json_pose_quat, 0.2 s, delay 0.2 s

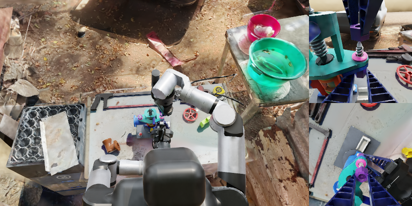R 438 -35 222, 1 -1 -100, -87 -49 0, 24. L 430 -32 138, 98 -7 -18, -7 -100 0, 25. Camera 18 17 1204, 44 -1 -90, -6 -100 -2
{"right": {"position": [0.438, -0.035, 0.222], "rotation": [0.002, 0.862, -0.507, 0.005], "gripper": 0.024}, "left": {"position": [0.430, -0.032, 0.138], "rotation": [0.022, 0.766, -0.026, 0.642], "gripper": 0.025}}

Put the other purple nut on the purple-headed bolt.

{"right": {"position": [0.439, -0.033, 0.218], "rotation": [0.002, 0.862, -0.507, 0.004], "gripper": 0.010}, "left": {"position": [0.429, -0.032, 0.138], "gripper": 0.010}}
